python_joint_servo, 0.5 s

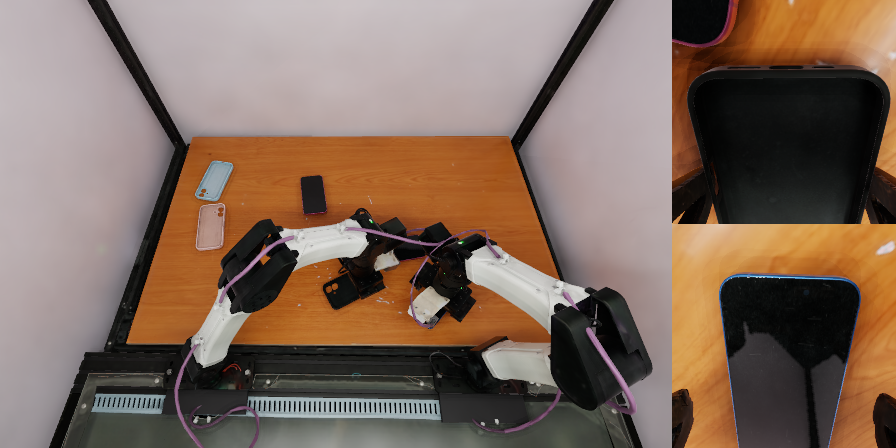R joints 25 75 40 -55 1 -112, 168 -227 45, -1 -1 -100, 68 74 -1, 89. L joints -58 127 95 -59 0 5, 226 -42 16, -1 2 -100, -88 -47 0, 75. Camera -115 2 857, 52 2 -85, 1 -100 -2
right.servo_j([0.437, 1.317, 0.693, -0.955, 0.011, -1.955])
right.gripper.move(0.089)
left.servo_j([-1.007, 2.224, 1.664, -1.038, -0.004, 0.085])
left.gripper.move(0.075)

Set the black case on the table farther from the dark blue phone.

right.servo_j([0.437, 1.314, 0.693, -0.955, 0.008, -1.955])
left.servo_j([-0.979, 2.133, 1.693, -1.155, -0.006, 0.188])
left.gripper.move(0.064)
